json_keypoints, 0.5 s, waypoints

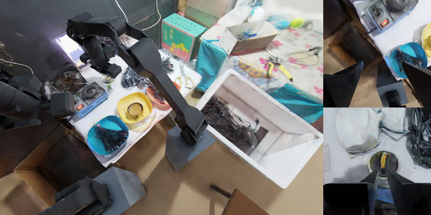R 465 -25 41, 10 3 -99, -88 -46 -11, 16. L 246 178 164, 17 -2 -99, -31 -95 -3, 75. Camera -68 -3 509, 42 -28 -87, -55 -83 0
{"right": {"points": [452.6, -29.4, 160.7, 480.5, -17.2, 43.2, 449.1, -33.6, 39.5]}, "left": {"points": [225.7, 180.9, 281.9, 230.8, 133.1, 162.0, 260.7, 223.7, 165.2]}}

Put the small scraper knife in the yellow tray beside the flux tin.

{"right": {"points": [460.9, -26.5, 134.5, 474.3, -20.9, 15.0, 456.6, -30.3, 14.2]}, "left": {"points": [225.6, 180.9, 281.8, 230.6, 132.5, 162.0, 260.9, 224.4, 165.2]}}
